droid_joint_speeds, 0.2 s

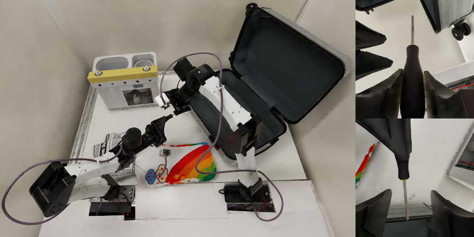R joints 37 118 130 -82 -34 -87, 315 22 248, -12 61 -78, 78 54 31, 56. L joints -43 64 20 33 7 108, 279 70 201, 64 -74 -19, 10 32 -94, 27. Camera -174 -17 949, 53 2 -85, 1 -100 -2

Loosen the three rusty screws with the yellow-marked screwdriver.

[-0.09, 0.06, 0.04, 0.30, -0.03, 0.74, 0.19, 0.15, -0.34, -0.21, 0.07, -0.16, -0.27, 1.00]
